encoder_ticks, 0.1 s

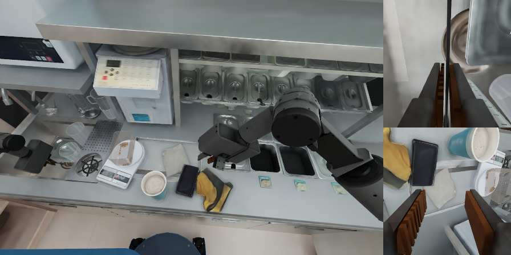R joints 57 55 -83 -48 -88 61, 448 -178 452, 3 47 -88, 8 88 47, 30. L joints -14 39 -56 -89 73 -91, 576 580 110, 13 -1 -99, 99 -8 13, 3. Base. Camera 236 -117 908, 59 -3 -81, -1 -100 3
2701,2677,1101,1499,1051,2746,30,1888,2497,1412,1037,2884,1015,3,0,0,2048

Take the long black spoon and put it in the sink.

2701,2677,1101,1499,1051,2746,30,1951,2566,1521,1029,2839,1055,0,0,0,2048
